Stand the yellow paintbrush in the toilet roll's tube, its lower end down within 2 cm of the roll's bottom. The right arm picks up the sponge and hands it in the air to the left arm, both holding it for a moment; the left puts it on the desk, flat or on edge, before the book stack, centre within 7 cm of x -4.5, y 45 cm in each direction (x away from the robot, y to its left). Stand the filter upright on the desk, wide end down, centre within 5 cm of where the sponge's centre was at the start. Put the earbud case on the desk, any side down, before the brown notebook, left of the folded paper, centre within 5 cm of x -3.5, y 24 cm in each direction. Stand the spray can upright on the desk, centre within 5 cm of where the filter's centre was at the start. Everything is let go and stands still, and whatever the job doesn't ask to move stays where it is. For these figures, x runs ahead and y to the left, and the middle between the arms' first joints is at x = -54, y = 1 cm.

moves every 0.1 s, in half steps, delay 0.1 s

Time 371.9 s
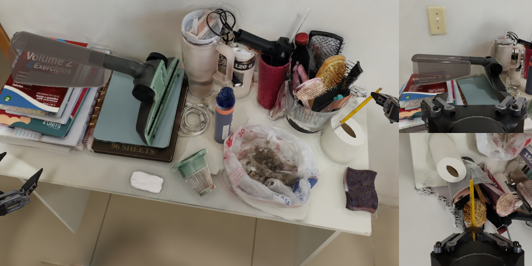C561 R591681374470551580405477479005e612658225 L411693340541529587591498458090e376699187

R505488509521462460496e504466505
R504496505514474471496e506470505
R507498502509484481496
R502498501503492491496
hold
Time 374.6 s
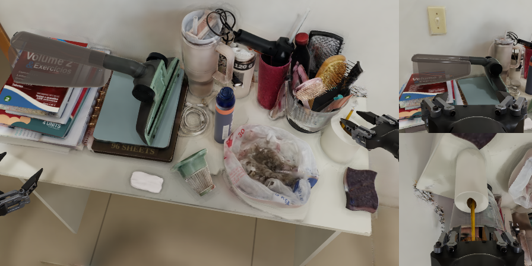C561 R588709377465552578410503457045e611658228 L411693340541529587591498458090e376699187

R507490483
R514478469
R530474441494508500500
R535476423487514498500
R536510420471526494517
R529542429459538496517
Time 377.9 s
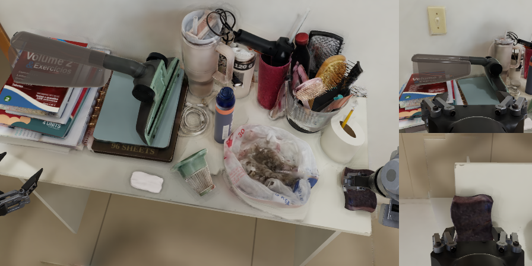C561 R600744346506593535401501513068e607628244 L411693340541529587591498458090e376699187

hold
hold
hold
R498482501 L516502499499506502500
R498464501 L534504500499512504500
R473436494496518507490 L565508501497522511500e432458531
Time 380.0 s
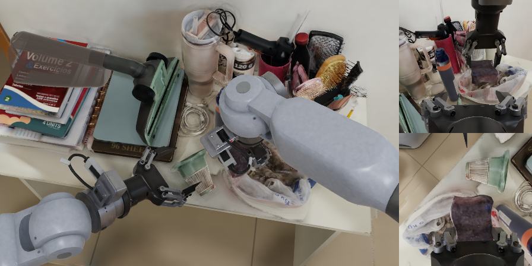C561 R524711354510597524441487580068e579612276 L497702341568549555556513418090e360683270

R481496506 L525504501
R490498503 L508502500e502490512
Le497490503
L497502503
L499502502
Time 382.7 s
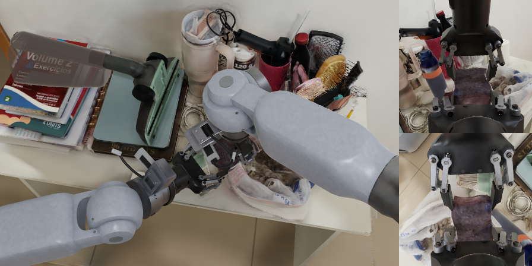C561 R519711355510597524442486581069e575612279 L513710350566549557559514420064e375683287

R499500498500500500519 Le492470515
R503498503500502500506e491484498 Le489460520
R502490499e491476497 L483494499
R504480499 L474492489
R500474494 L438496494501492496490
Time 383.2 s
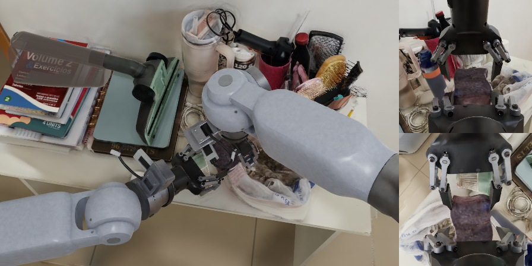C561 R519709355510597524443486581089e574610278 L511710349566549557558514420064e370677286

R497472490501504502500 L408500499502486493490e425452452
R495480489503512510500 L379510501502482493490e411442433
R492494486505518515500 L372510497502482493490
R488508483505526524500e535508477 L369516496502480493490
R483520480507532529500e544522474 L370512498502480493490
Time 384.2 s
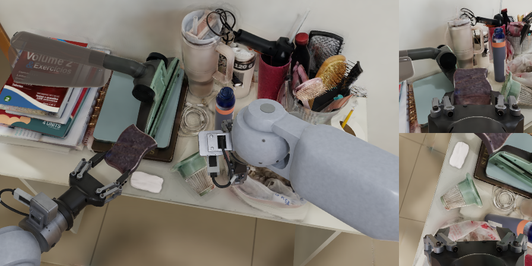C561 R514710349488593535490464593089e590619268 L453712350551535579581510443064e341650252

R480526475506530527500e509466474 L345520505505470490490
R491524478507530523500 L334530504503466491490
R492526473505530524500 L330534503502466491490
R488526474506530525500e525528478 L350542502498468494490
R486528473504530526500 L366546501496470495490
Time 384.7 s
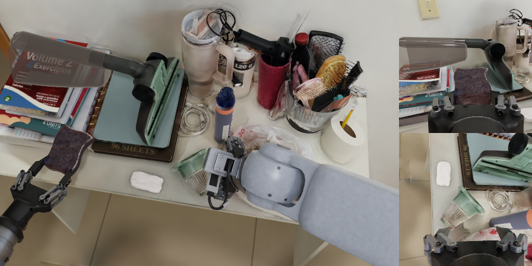C561 R509715345476585547526459587089e596621261 L418716350534527590593505464064e338635244

R486528473504530528500 L395556498492474494490
R482524476505532530500 L407564497487476498490
R482524476505534530500e513534488 L423578500486478496490
R482522476507534529500e506524494 L428590505489480497490
R489524476506532527500 L446578514493486498490
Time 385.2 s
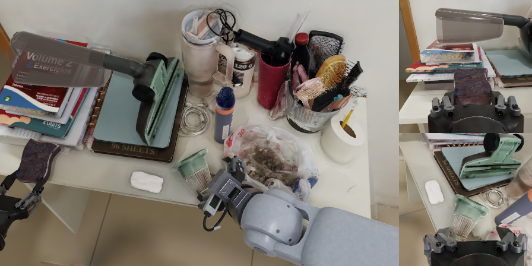C561 R504720342472572563564465569089e602634256 L397735350518536592598500481064e339638245

R488526474503530530500 L463558522499492498490
R490522480504528526500 L475534528502494499490
R493520483503526522500 L479522527500494500490
R491516484500516515500 L483504520502494499526
R495512489500510508500 L483496512502494499526
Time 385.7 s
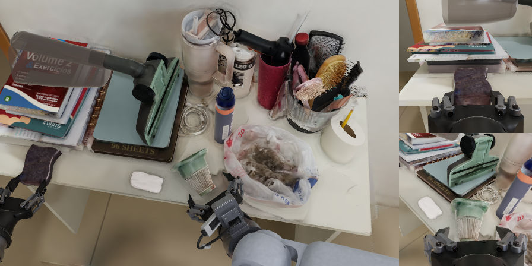C561 R502724338473563573584478550089e603643255 L395745355517537591598499482066e339646248

R496506495499504504500 L483496505502494499522
R498508494 L481494506502494499507
R501504498 L483494505
R503504497 L483494505
R503504497 L486498502
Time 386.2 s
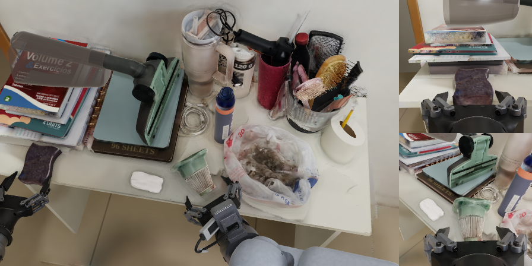C561 R501724338472562573585480549089e603645256 L394744355516536592599499483089e339647248

R504504499 L490500501
L494500500
hold
hold
hold
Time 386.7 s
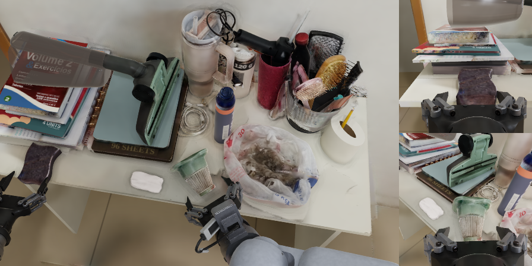C561 R502725337473563573585480549089e602645256 L392744355514536592599499485089e339646248

hold
R493510512500502500500 L499490490
R488520522499506498500 L498482480
R480538546 L497468457
R475552564502504499500 L499458440
R482552566 L500466446
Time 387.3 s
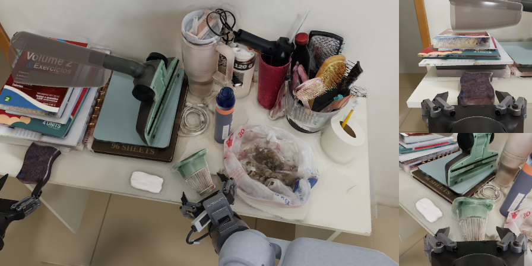C561 R498732345475563574586479547089e597649263 L390738349513536592599500486089e339640246

R483546555e471540528 L505478463
R490530543e481532514 L506492479
R492524530 L506498492
R494510516501500502460 L505502496
R495502506501500502460 L505500496
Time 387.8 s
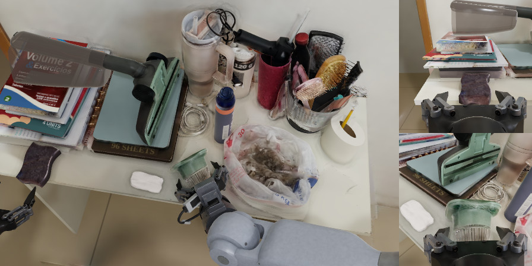C561 R496739354476563574586479546084e591655269 L390735344514536592599500485089e338634244

R498498501500500500460 L505500496
R500500500500500500460 L506502498
R498500501500500500460
R498498501500500500460
R500478500
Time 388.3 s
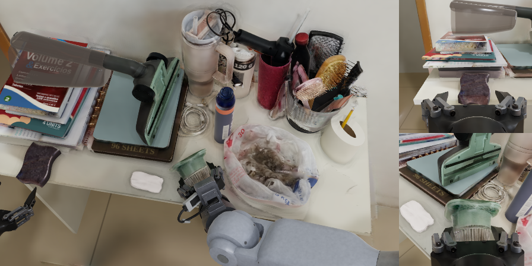C561 R495739355476563574586479546070e592653269 L390735344514536592599499485089e338634244

R502458499501498498490
R526430488502486480490
R550418472503476461490
R547426475504478465490e529428470
R527450479501484477490
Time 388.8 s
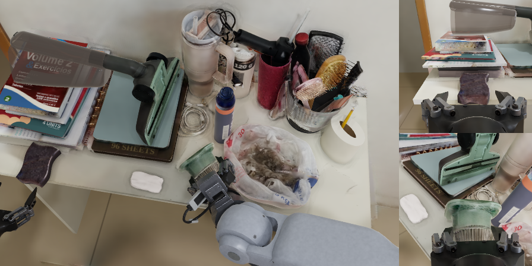C561 R504725351480567572574462556070e596644265 L391735344514536592599499485089e338634244

R513478488501492489490
R501490498
R499500496
hold
hold
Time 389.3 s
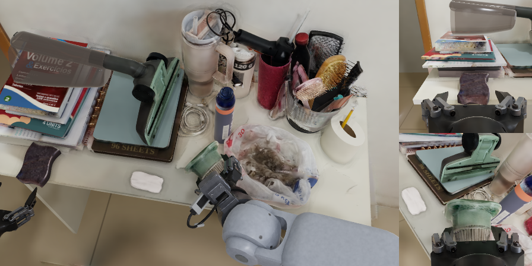C561 R505722349481568571570459558070e598638262 L391735344514536592599499485089e338634244

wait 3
R515490500500494492490
R530482497499490484490
R566458499503480468490
R591444496503470455490e517392447
R608436499504470451490e511380438
R608440497505470448490
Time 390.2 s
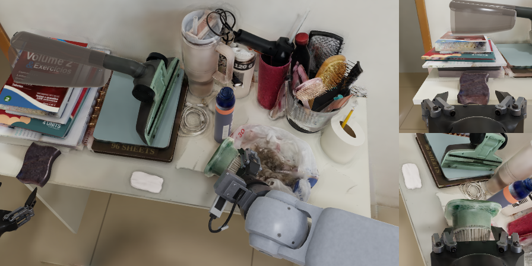C561 R519714348486571569545443569070e601624254 L391735344514536592599499485089e338634244

R608452492505468446490
R607460488503468447490
R610470485503468447490
R609478486504466444490e474414449
R606494483502466445490e469422461
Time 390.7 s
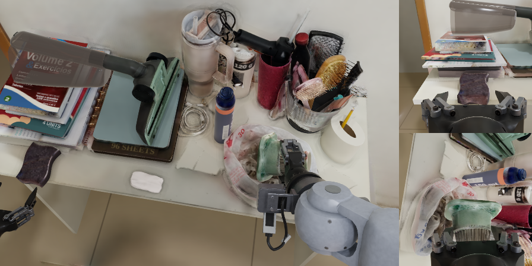C561 R546703346499572569490431572070e600602239 L391735344514536592599499485089e338634244

R603502481502466445490
R600518484502468445490
R597528488500468446490
R590544494500468446490
R592552499502468445490
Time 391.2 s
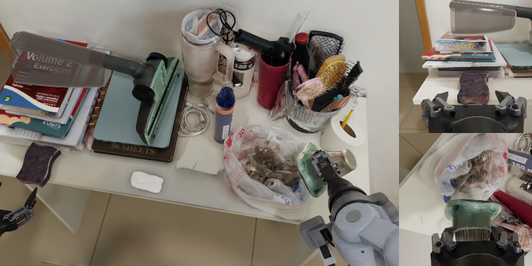C561 R570705343511567573436448557070e593589237 L391735344514536592599499485089e338634244

R586572501502468445490e487520567
R587582505502468445490e495544575
R583590506501470448490
R582590509501468448490
R558584505500476460490e522584546
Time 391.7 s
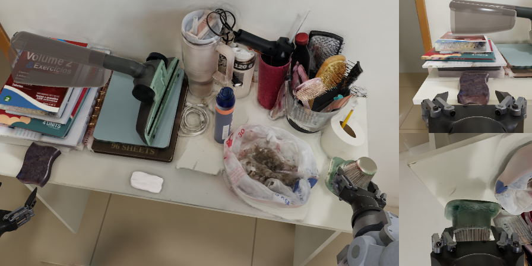C561 R592725346519555581404491528070e589597254 L391735344514536592599499485089e338634244

R542580502501486475490e558594499
R522556504502498493490
R507536504
R500514506502500499520e526528482
R501506502502500499520e530524468
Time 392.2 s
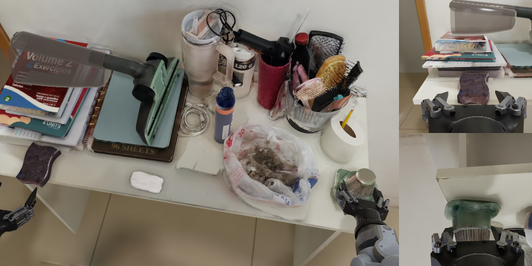C561 R596738346519554582402502521071e595611258 L391735344514536592599499485089e338634244

R502500501500502500518
R501500502500500500506
hold
hold
hold
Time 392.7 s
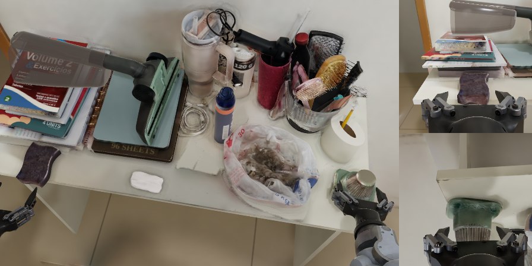C561 R597738346520553582402502522089e598613254 L391735344514536592599499485089e338634244

hold
R495486485
R493474469
R475450445e526468427
R457432427e529458403
R429438452501498504494
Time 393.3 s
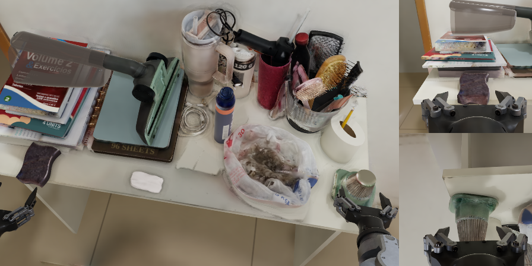C561 R593728336521553582403503522089e600609248 L391735344514536592599499485089e338634244

R411452483502494501494
R389458521504486501493e497500505
R372460545506480500500e503518511
R378462558507480502500
R382470559504480501500
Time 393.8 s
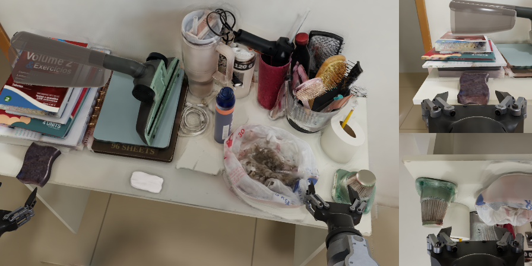C561 R567718342510550586401502511081e600607246 L391735344514536592599499485089e338634244

R384470560506480500495e491526540
R381468563506480500495e496538537
R382466565507482502495
R375462569506482500500
R379466564506482500500e467522558
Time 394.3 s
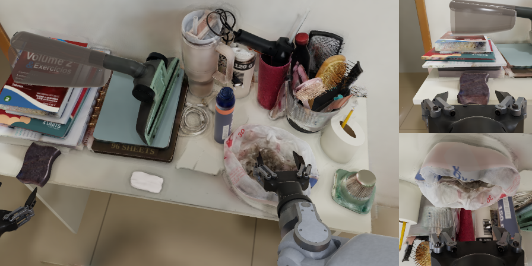C561 R540710356497546589400501495076e595610257 L391735344514536592599499485089e338634244

R383466563506484500500e475532549
R418478546504490501500
R441482533504492501500
R477494513
R491498505
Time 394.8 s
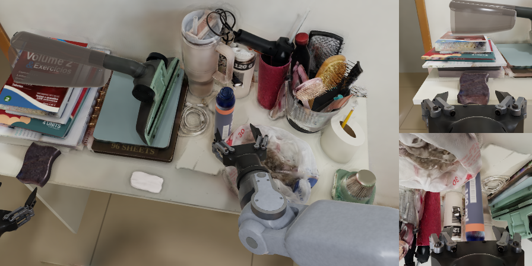C561 R518704367487542590401502485076e588614268 L391735344514536592599499485089e338634244

hold
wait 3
R492512521
R486522542498498499500
R485532567
R488538585
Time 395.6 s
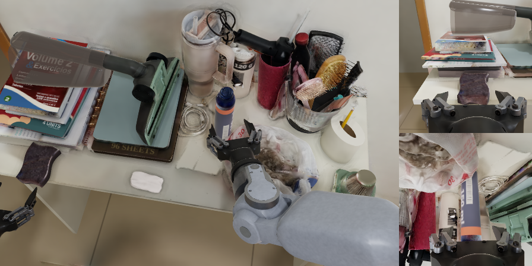C561 R515708375486543589401502483076e584617273 L391735344514536592599499485089e338634244

R494532571e479548534
R499522551e491538519
R501508525500502500460
R500502508500500500460
R500498500500500500460
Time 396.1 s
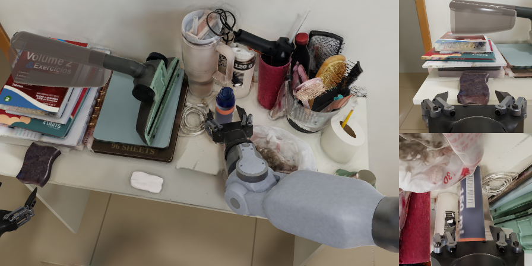C561 R513714385486543589401502484056e580624279 L391735344514536592599499485089e338634244

R501498502502500499460
R502498501502500499460
R502500499500500500460
R495482504500500500460
R486464508
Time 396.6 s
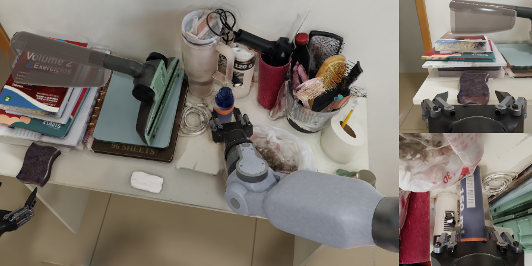C561 R513713385486544589401502484043e580623279 L391735344514536592599499485089e338634244

R460456479
R440464445
R441482436
R460488450
R482492476e504506499
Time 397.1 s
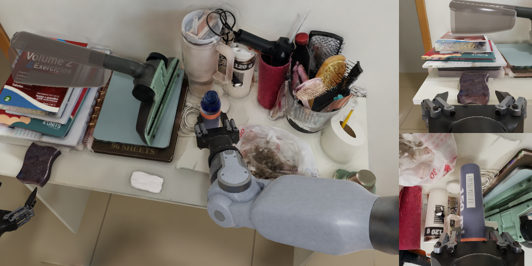C561 R505707377487543589401502484043e578619279 L391735344514536592599499485089e338634244

R489494491e506510498
hold
hold
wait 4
R494498481 L516492506
R489498464502502499490 L533484511498502501500
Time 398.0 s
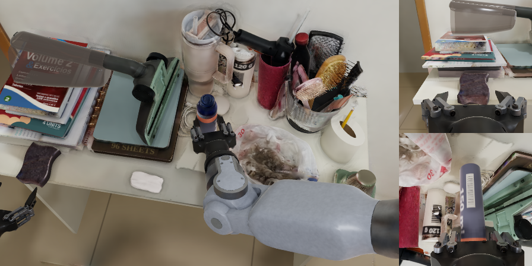C561 R503706374487543589401502484043e579620279 L391735344514537592599500485089e339635244

R474496422 L573464528498504499500
R465496391 L598452539498504499500
R465518406e509536503 L620440545498508499500
R475538439499498502490e511560507 L620438543498508499500
R493546471 L623434546498506499500
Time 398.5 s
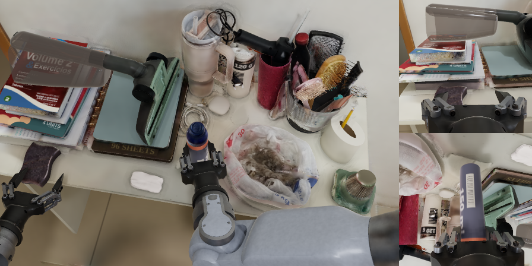C561 R498708355488542590401503485043e579623279 L413726353517541589598501481089e340643248

R493536490 L625434548498506499500
R500520500500500500530e508534500 L628430549498508499496
R502510501500500500530e517532493 L625434548496510499500
R502502501500500500526 L623432546496510499495e550596568
R500502500500500500509 L614434547494510502500e562594575
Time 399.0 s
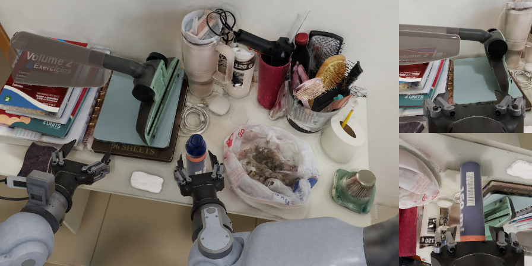C561 R496713354487542590401502484067e581631280 L441714362521547586597502475085e346660261

R502502499 L609440544492510500500
R502502499e509518495 L606438545492510500500
Re511520495 L603440544490510503500
L603442544489512503500
L604452546489514503500
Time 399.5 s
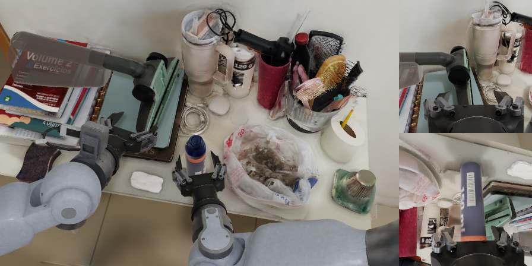C561 R497713354487542590401501485071e582634279 L472701372529558576593501463083e367675284

L600460549487514504500e584462592
L590486548485514505494e572450579
Re509516495 L578500550487514506494
Re509518495 L564536545488514508495
L556552546488514508500e540436542
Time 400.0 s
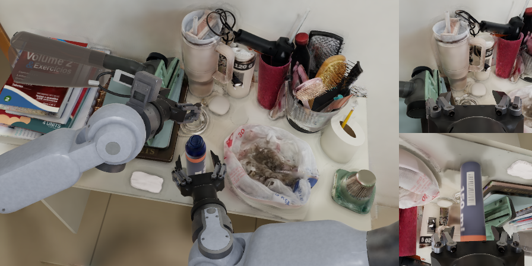C561 R497713354487542590401502484071e583634279 L494698381537567565587499451078e384669301

L537582547488514510500e533446534
L528596550490514509500
L520614546488514510500
L522614546488514508500e549488523
L512584538492510507495
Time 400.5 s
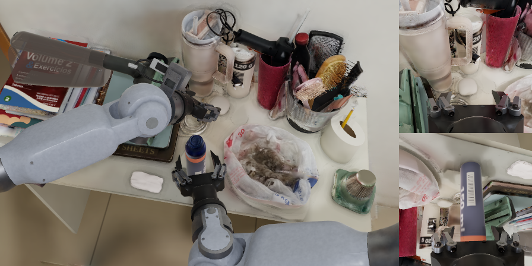C561 R497713354487542590401502484071e583635278 L506720391542575551579498438077e394661309

L503556530495506506495
L501524516
L497508505e504484505
Le499484504
L497498503
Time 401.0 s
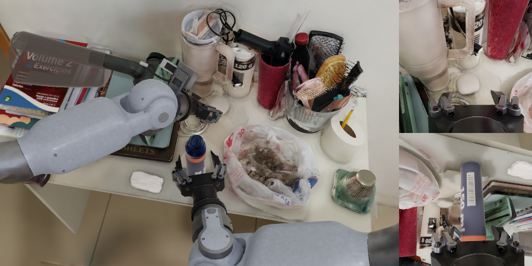C561 R497713354487542590401502484071e584636278 L507730396542578547576498435073e400659311

hold
hold
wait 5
R501494489 L502520514502498499500
R503488476 L506540527
R506474450 L519566534
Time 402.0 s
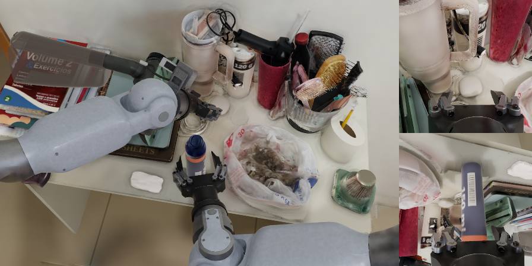C561 R497712352487542590401502485071e584635277 L507732398542577548576499435073e402658312

R508466431 L530576543e576502515
R503472441 L526564536e569492515
R499482456e516502485 L511542530
R500490479e510508491 L501516518501498502460
R497498490 L502506506501498502460
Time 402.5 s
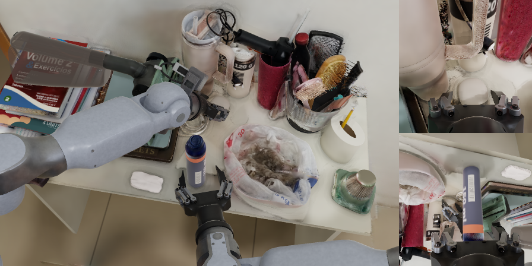C561 R499706340487542590401502485071e588633274 L513745406542577548576499436062e415659314

L501504498501500502460
L503504495498500501460e508478506
L503504495498500501460e508472506
L501504498501502502460
L509486495
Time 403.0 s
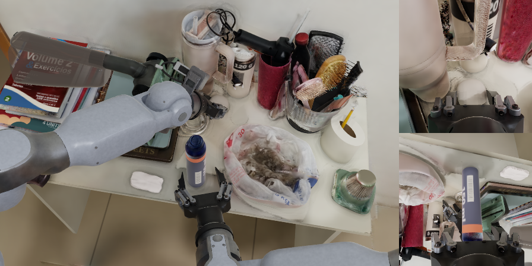C561 R499706340487542590401502485071e589633273 L513745407541578548577500436056e415656315

L514468492
L498436473
L478412461499500498490e442428501
L476424461e448426499
L484444467501504502490
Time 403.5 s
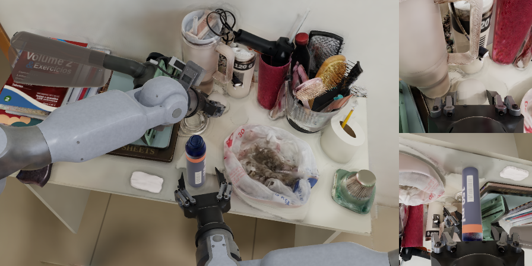C561 R499706340487542590401502485071e589633273 L510731401541578548577499436056e409650315

L491480478
L496494493
L499502496
hold
hold
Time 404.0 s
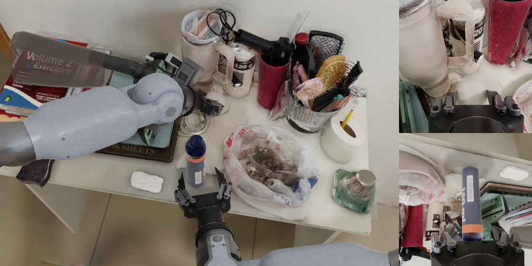C561 R499706340487542590401502485071e589633273 L509729398541578547576500435056e405645314

hold
hold
hold
hold
hold
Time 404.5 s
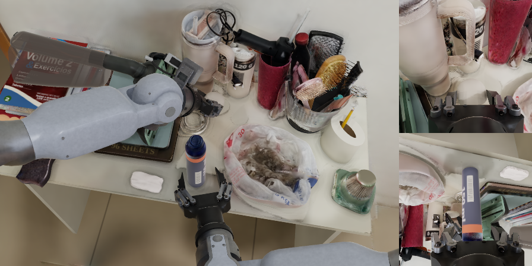C561 R499706340487542590401502485071e589633273 L509729398541579547576499435056e405643314

L493482492
L485464484
L470432469498498501490
L459410456e447428483
L450410444e431422473
L435430436
